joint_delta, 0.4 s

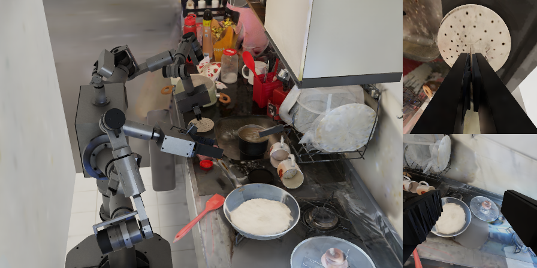R joints 157 15 -56 -105 103 120 25, 285 -515 428, 93 1 -37, 12 -95 28, 72. L joints -22 64 -8 -111 -101 103 -26, 339 225 68, 24 28 -93, -96 -10 -27, 3. Camera 110 -1553 1196, 11 82 -56, 99 -14 0

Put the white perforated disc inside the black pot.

L470504455581503549640497
